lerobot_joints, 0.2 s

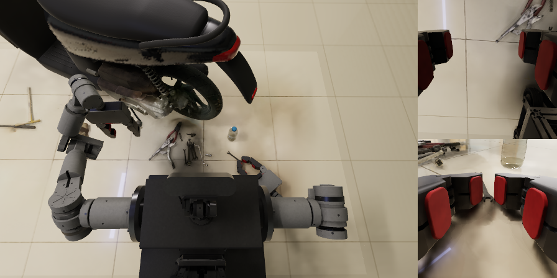R joints 101 -66 -39 19 -94 -80 6, 354 -238 21, 76 59 -27, 61 -79 0, 18. L joints -142 -70 122 -106 -56 133 -56, 416 417 341, -1 -1 -100, 2 -100 1, 106. Camera -28 -15 1425, 36 -1 -93, 0 -100 1
{"right_j1.pos": 101.4, "right_j2.pos": -66.3, "right_j3.pos": -39.3, "right_j4.pos": 19.2, "right_j5.pos": -93.7, "right_j6.pos": -80.4, "right_j7.pos": 6.0, "right_grip.pos": 17, "left_j1.pos": -141.5, "left_j2.pos": -70.0, "left_j3.pos": 122.1, "left_j4.pos": -105.5, "left_j5.pos": -55.8, "left_j6.pos": 133.0, "left_j7.pos": -56.4, "left_grip.pos": 100}

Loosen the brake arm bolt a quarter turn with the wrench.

{"right_j1.pos": 101.0, "right_j2.pos": -66.6, "right_j3.pos": -38.9, "right_j4.pos": 18.0, "right_j5.pos": -94.1, "right_j6.pos": -80.4, "right_j7.pos": 6.8, "right_grip.pos": 0, "left_j1.pos": -141.5, "left_j2.pos": -70.0, "left_j3.pos": 122.1, "left_j4.pos": -105.5, "left_j5.pos": -55.8, "left_j6.pos": 133.0, "left_j7.pos": -56.4, "left_grip.pos": 100}
